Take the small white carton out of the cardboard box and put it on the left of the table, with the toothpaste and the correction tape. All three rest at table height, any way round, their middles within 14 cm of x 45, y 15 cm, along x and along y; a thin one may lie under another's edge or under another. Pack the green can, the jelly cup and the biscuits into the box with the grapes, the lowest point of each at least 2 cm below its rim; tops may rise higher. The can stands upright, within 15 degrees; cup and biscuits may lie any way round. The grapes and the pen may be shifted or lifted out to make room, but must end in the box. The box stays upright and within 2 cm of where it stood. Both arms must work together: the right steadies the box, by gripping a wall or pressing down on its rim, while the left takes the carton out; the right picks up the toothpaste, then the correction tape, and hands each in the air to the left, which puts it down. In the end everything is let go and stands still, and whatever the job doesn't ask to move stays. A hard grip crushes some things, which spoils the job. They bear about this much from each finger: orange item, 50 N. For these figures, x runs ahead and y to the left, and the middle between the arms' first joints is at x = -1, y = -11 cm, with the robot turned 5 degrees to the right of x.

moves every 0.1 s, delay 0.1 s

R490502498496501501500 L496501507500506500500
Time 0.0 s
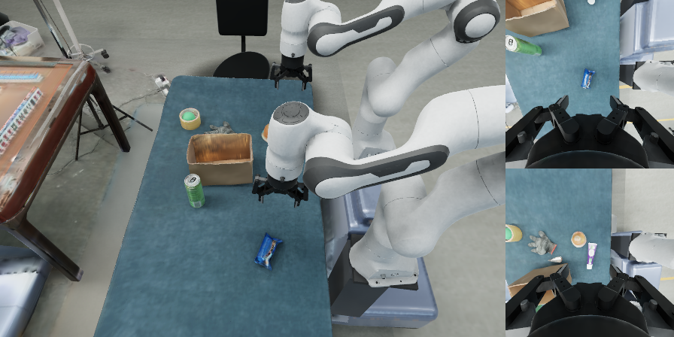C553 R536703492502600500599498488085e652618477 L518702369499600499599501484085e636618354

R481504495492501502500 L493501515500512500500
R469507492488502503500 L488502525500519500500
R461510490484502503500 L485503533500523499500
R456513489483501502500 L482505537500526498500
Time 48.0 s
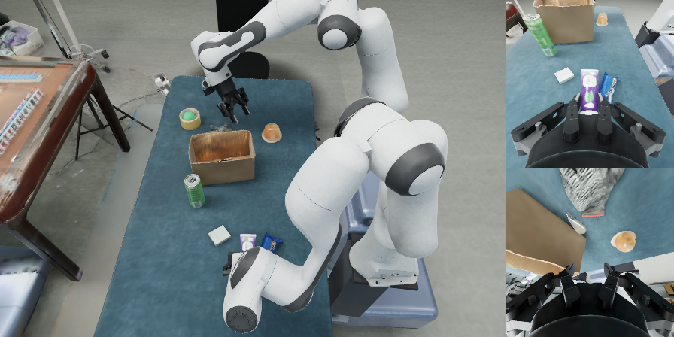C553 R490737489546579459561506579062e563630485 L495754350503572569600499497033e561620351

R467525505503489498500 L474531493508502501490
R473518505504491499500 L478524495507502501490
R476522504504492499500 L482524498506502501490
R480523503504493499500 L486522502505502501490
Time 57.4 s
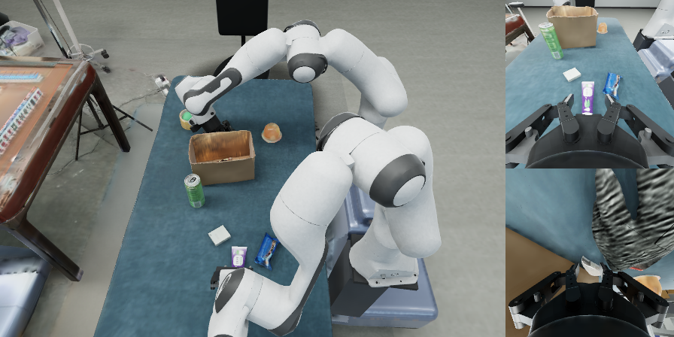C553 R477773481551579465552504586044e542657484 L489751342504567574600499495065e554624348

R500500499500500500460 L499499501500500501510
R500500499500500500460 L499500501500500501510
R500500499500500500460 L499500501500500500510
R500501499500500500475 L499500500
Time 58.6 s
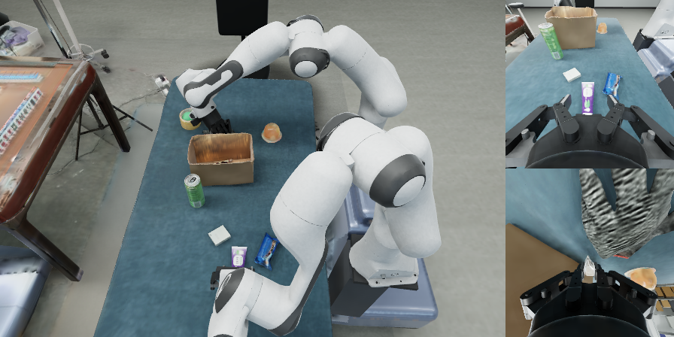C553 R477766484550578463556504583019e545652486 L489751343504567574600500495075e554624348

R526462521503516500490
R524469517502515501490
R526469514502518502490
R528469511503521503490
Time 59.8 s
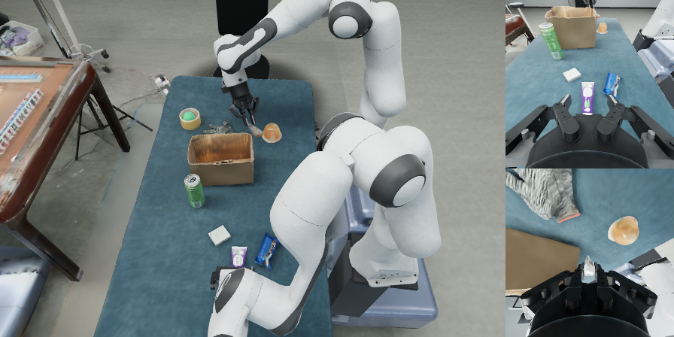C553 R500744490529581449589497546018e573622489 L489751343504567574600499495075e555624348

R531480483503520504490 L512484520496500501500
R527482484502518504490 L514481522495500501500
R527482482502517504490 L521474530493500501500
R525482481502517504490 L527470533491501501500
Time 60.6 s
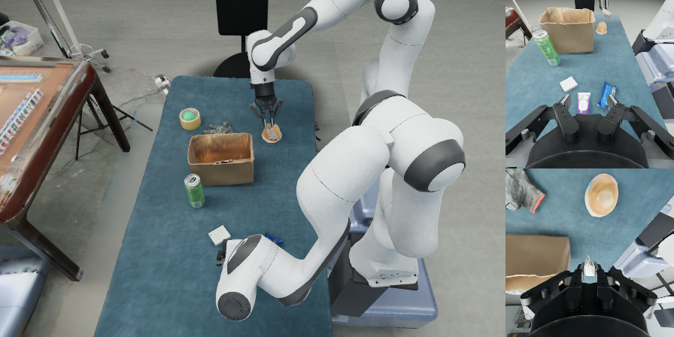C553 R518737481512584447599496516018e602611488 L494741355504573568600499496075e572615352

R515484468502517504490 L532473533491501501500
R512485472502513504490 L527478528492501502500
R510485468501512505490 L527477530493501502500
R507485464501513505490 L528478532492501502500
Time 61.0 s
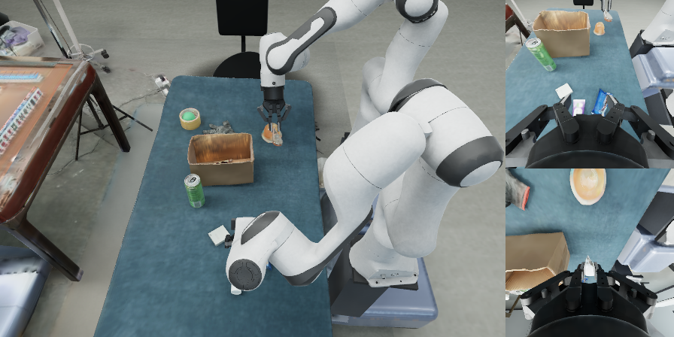C553 R523735473505585448600495502018e614610487 L499734363504577564600498496075e587611352

R505486458501514504490 L530478535491501502500
R503487466501511504490 L526482529493501502500
R500488464500509504490 L527483531493501503500
R497489461500509504490 L528485532493501503500
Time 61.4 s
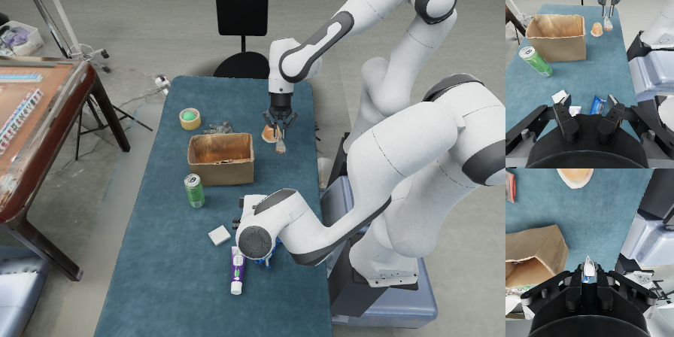C553 R527733462499586449600496491018e623610486 L505728373504581559600498497075e600610353

R495489456500509504490 L529485537492501502500
R495490464500507503490 L525488530493502502500
R495490462500507503490 L525490532493502503500
R494490460499508504490 L525492533493501503500
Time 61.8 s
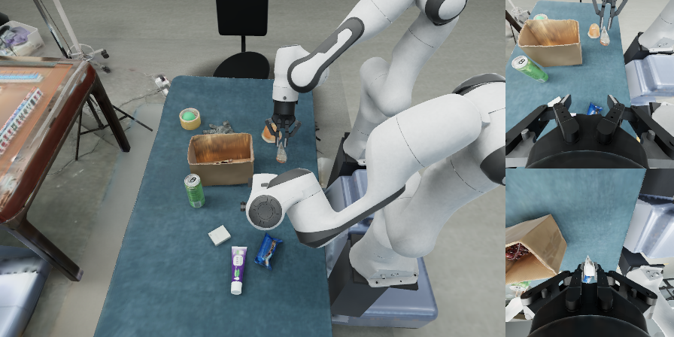C553 R527733451495587451599497484018e627610485 L510723383504584554600498496075e611611353

R493490455499509504490 L527494538493501503500
R495490462499506503490 L523496530494501503500
R495490465499505503490 L523497532495501503500
R494490468499506503490 L522498534495501503500
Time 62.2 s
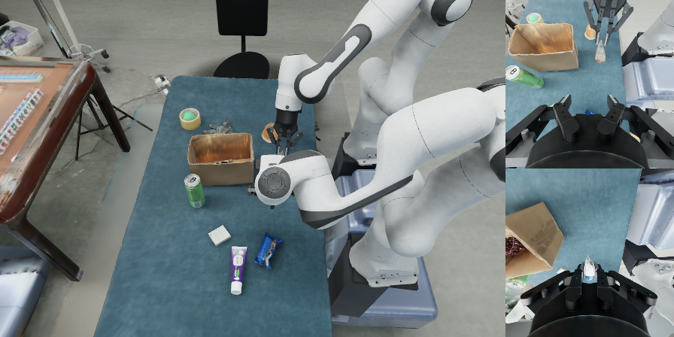C553 R527732440491587452597498477018e627610484 L515721393504587549600498496075e619612354

R493491467499506503490 L524499540495500502500
R493492472499505503490 L520499534496500502500
R494493480499503502490 L519503536497500503500
R493494488499502502490 L519506537499500503500
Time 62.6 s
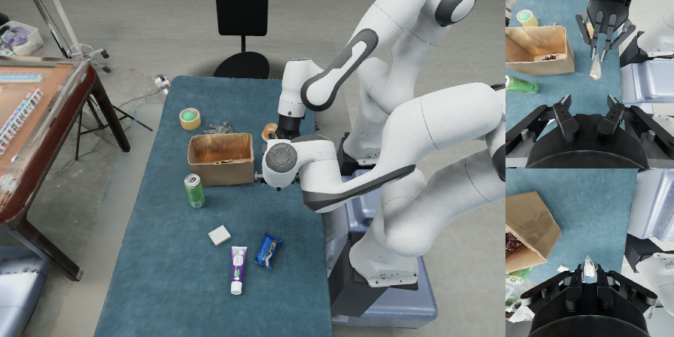C553 R528731432488587453596499473018e628610484 L520721403504590544600497495075e623613354

R492494493 L518509537499500503500
R491494494 L516515532
R492495493 L512518526
R492495493 L508520520
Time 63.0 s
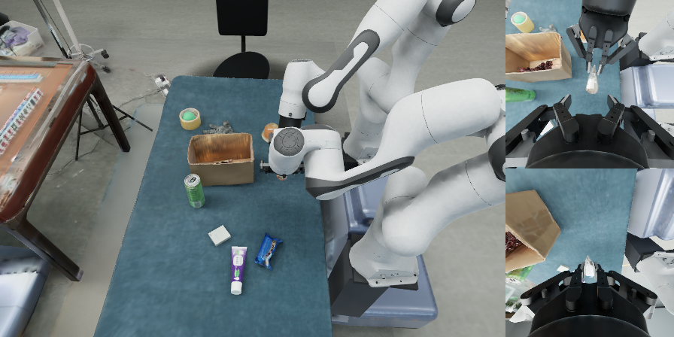C553 R528731432487588453596499472018e628610484 L524723413503591542600499495075e623613354

R493495493 L505519514
R494496494 L503519511
R495497495 L502518510
R496498498 L502517510
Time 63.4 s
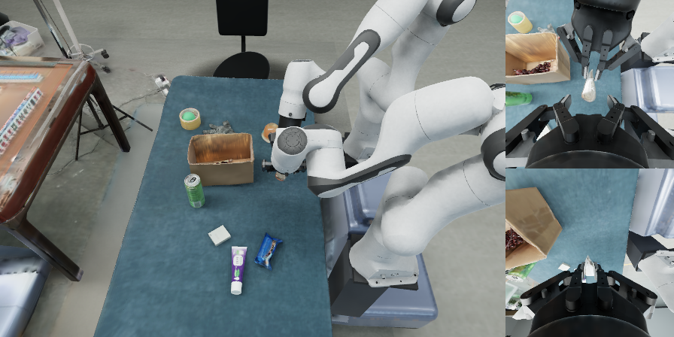C553 R527730430486587453596501472018e628610484 L525727417502591542600500496075e621612355

R497500500 L503516510e486496508
R498501501 L503515510e487497508
R499502500e498500494 L502514509
R500502500e498500494 L500514506
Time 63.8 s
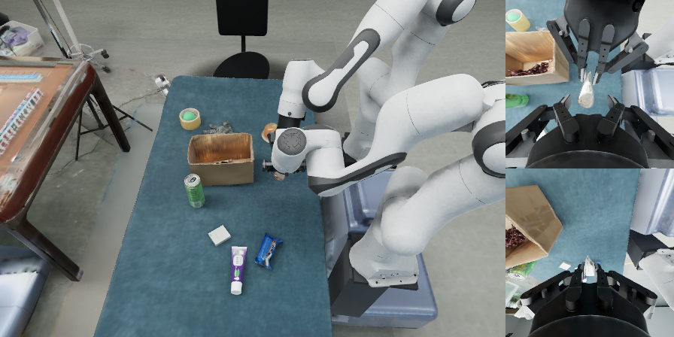C553 R526729430485587452596501471018e628610484 L526730420502591542600499497075e618612356

R500503500 L499511503
R500502501 L499509502
R499502501 L499506501
L499505502
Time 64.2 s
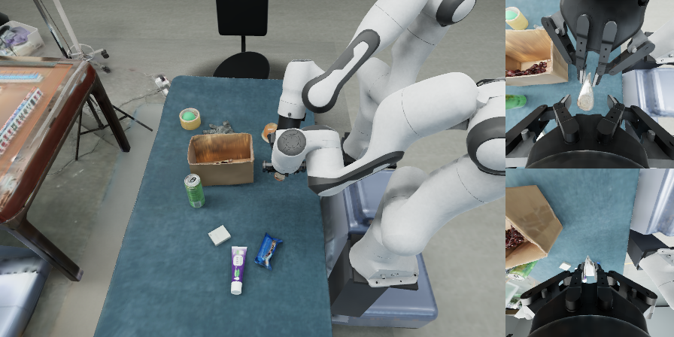C553 R526730430485587453596500471018e627610483 L526732420502591542600499497075e616611357

L499504502
L499504502
L500504501
L500504501
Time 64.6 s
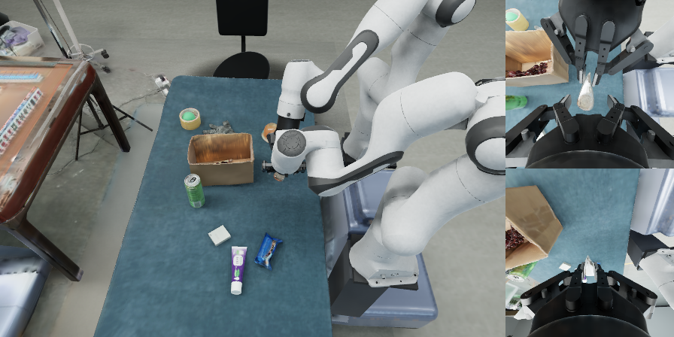C553 R526730430486587453596500471018e627610482 L526732420502591542600500496075e615611357

L501502501
L501501502
L501500502
hold
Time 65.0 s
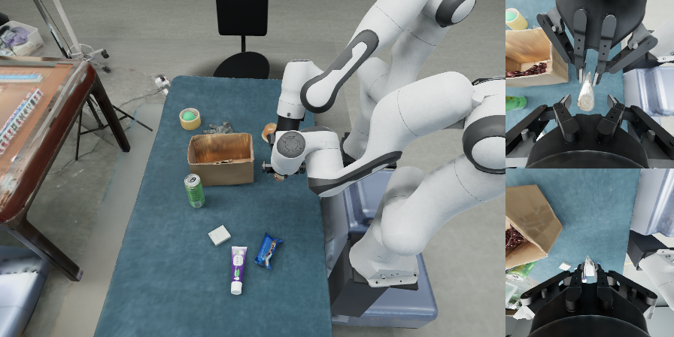C553 R526730430486587452596500471018e627610482 L526733420502591542600500495075e614611358

hold
hold
hold
hold
L497499498500499500460
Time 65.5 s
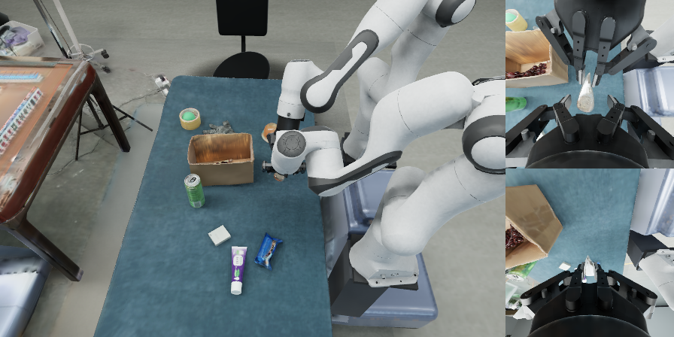C553 R526730430486587452596500472018e627610482 L526733421502591542600500495075e614611358

L495498496500499500460
L493498495500500499460
L494498496500500499460
L495498497500500499460
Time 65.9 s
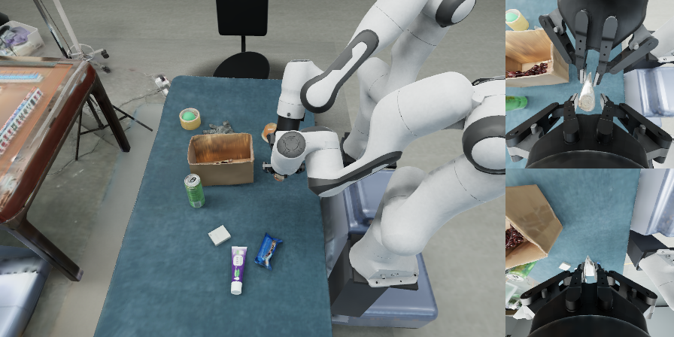C553 R526730430486587452596500472018e627610482 L525733420501590543600501496041e614611358

R499499501 L498499499499501499465
R499499501 L498499499499501499465
R499499501 L498499499499501499465
R499499501 L498499499
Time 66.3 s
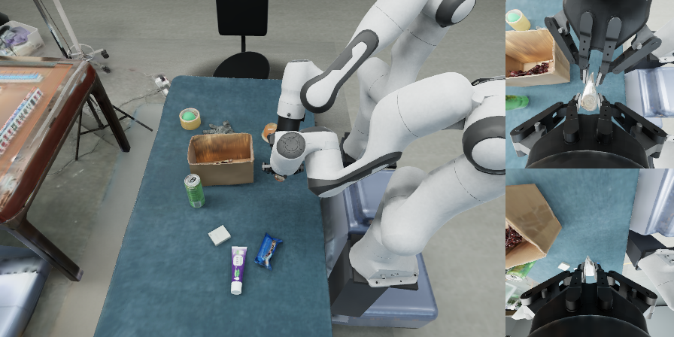C553 R526730430486587452596499472018e627610482 L524733420501590543600501496035e614611358

R499499501 L498499499
R499499501 L498499499
L498499498
L499499498
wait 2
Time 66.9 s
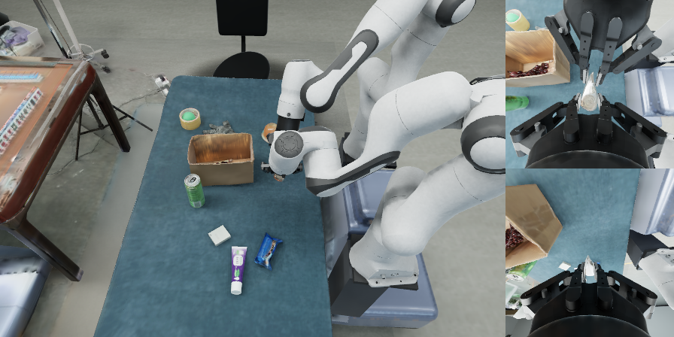C553 R526730430486587452596500471018e627610482 L524733420502590543600500495035e613611358

hold
hold
hold
hold
R501501501
R501501501
R501501501
R501501501
R501501501
R501501502
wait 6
R501500502500500500540
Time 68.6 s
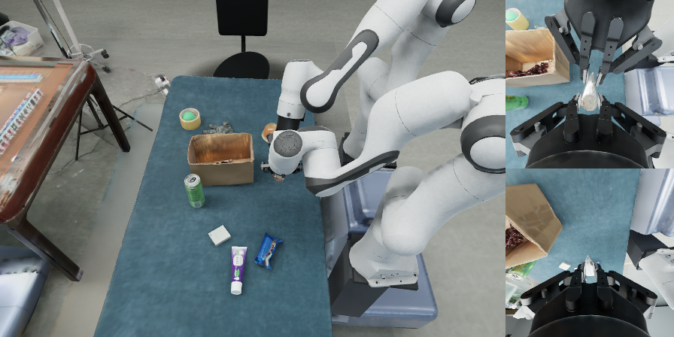C553 R526730430486587452596500472018e627610482 L524733420502591542600500495035e613611358

R501500502500500500540
R501500501500500500540
R501499499499499500535
R500496496499499500522 L500498503
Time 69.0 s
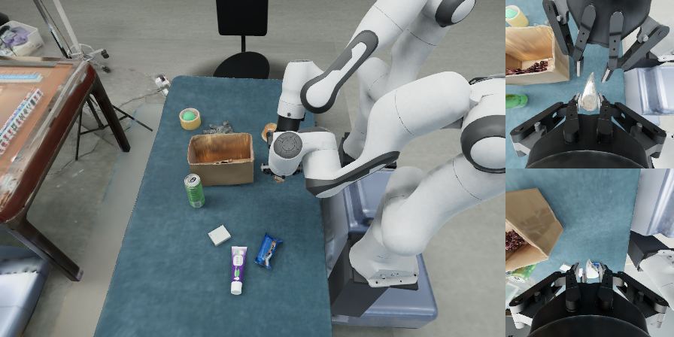C553 R526731431485587453596500470049e627610483 L524733419502591542600499496035e613611358

R500495495499499500509 L500498504
R500495495 L500498504
R500496495 L500498504
R500497495 L500498504
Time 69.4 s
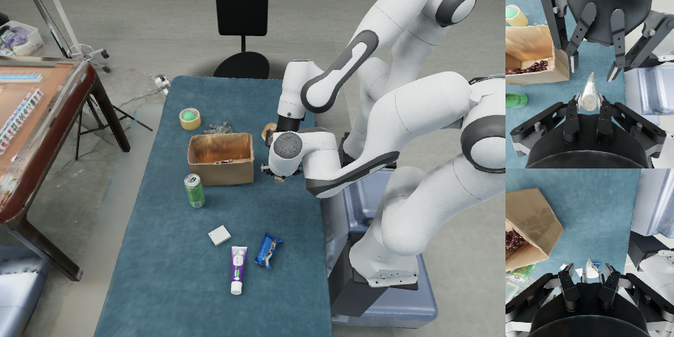C553 R526731431485587453596501471065e627610483 L524733419502591542600499496035e613611358

R500498496 L500498504
R500499497 L500498503
R500499498 L500498503
L500499502
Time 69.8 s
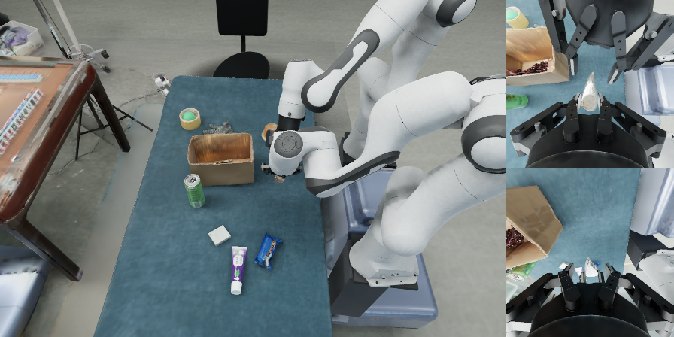C553 R526730430485587452596501472065e627610483 L524733419502591542600500495035e613611358

hold
hold
R500493506
R502486512
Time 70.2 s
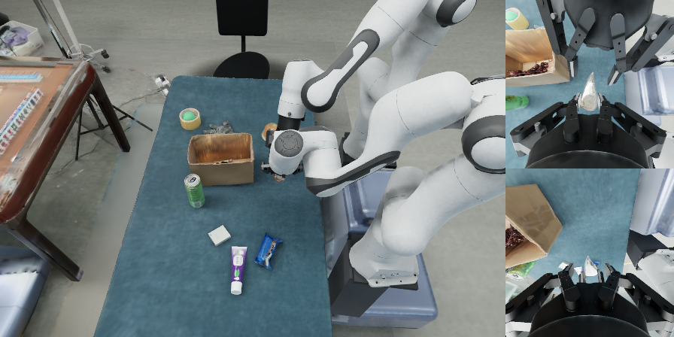C553 R526730430486587452596500472065e628610483 L524733420502591542600500495035e614611358

R499478519501501499500 L493500487
R496471525502502499500 L486499474
R496474522502502499500 L485500471
R487480516504504499500 L482500462
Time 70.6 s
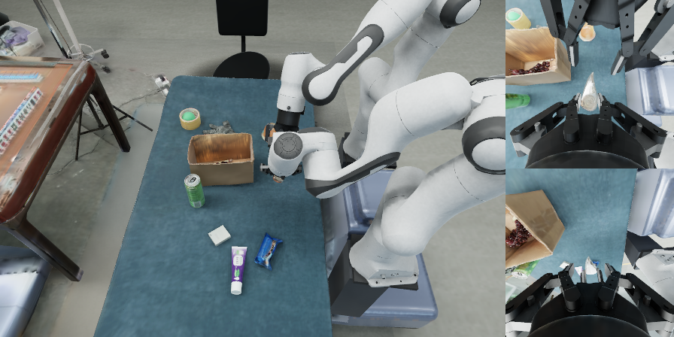C553 R526724434487587453596500472065e632611484 L522732417501590543600501496035e613611358

R480487510506505498500 L481500457
R472492506508505496500 L479500453
R475497502507504496500 L483500463
R470501500508504495500 L481500463
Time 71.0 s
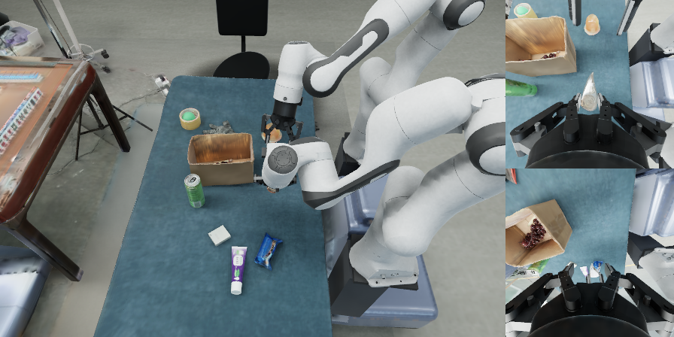C553 R521718437485589458595501469065e635612483 L517732406499590543600502497035e613611357

R465506498509504494500 L480501461500502497490
R459508497510505493500 L477502456500502497490
R464510496508504494500 L480504463500502497490
R462511495507504493500 L478508461499502496490
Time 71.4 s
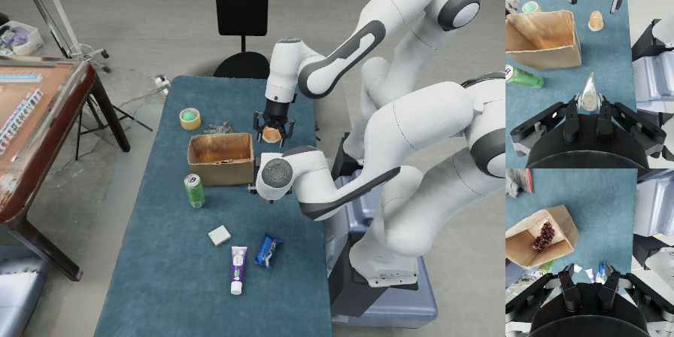C553 R514716437486593466594501465065e630611480 L512730396498590544600503498035e612611356

R461511495507504493500 L476510460499503496490
R458510495508504493500 L473512456499503496490
R464509494506503495500 L477511463499502496490
R463511492506503495500 L475514462499502496490
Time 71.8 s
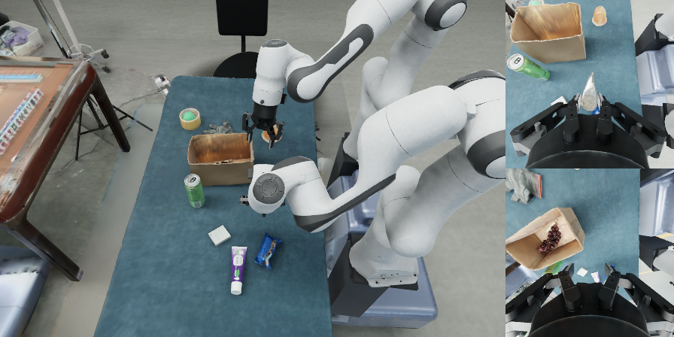C553 R505716437488596474592501461065e619610478 L506730386498590544600504498035e607610356

R462512492506503495500 L474516461499502496490
R459513491507504494500 L471518457499503496490
R465512491504503495500 L476517463499503495490
R463514489504503495500 L474521464499503495490
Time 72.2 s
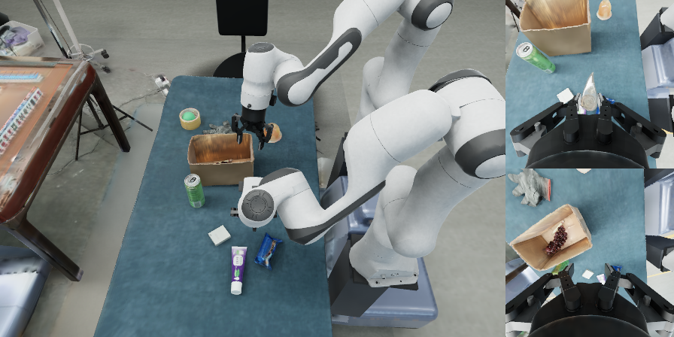C553 R497716435490598481591501458065e610610476 L499732377497589545600504498035e599610356

R462515489504503495500 L471524465499503495490
R459516488505503495500 L468527462499503496490
R465515489503502496500 L474524468500502496490
R464517487503502496500 L472528470500502496490
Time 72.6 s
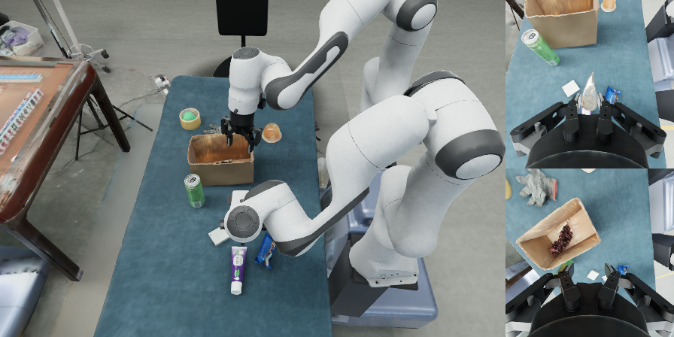C553 R489716434492599486590501456065e600612476 L492736369498590544600504497035e589611356

R463518487503502496500 L470532472501502496490
R460518485504503496500 L466535472501502496490
R466517485503502496500 L471531478502501496490
R465519483502502496500 L469534479503501497490
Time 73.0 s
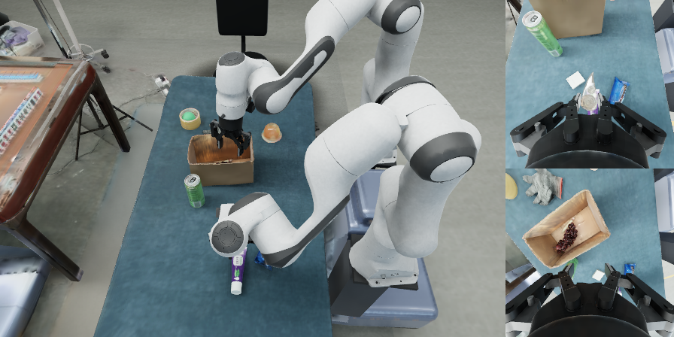C553 R480718432494599490589501454065e590614476 L485742362500591542600502496035e577613356

R464520482502501496500 L467536481503501497490
R461521481503502496500 L464539479503500498490
R467520484502501497500 L470533482503500497490
R464522483502501497500 L470536482503500497490
